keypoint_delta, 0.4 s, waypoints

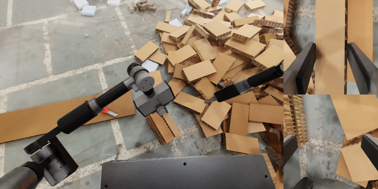R 346 589 228, -37 93 -3, 84 35 42, 61. L 113 606 168, 44 87 -22, -84 30 -46, 28. Camera 822, 2 92 40, 100 -2 0

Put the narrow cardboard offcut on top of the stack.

R500500500503501502496498498 L502525495503499503493503498
